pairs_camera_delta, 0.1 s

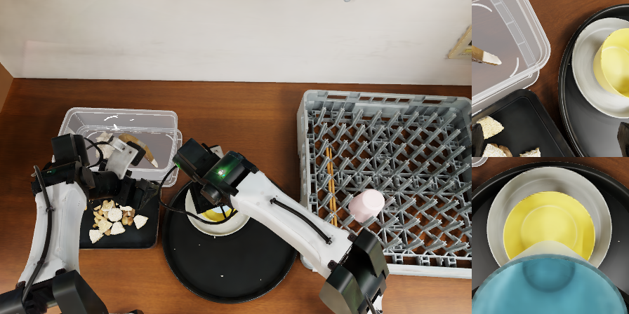R -40 84 797, -7 18 98, 95 -28 12, 74. L -227 60 814, 46 1 89, 82 37 -43, 93. Camera 913, 0 -44 -90

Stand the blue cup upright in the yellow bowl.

R: position x=-4 y=-12 z=+4 rotation rx=+0.7 ry=-0.8 rz=+0.1 grip=-11 | L: position x=+1 y=-7 z=-4 rotation rx=+1.2 ry=+0.6 rz=+0.1 grip=+1
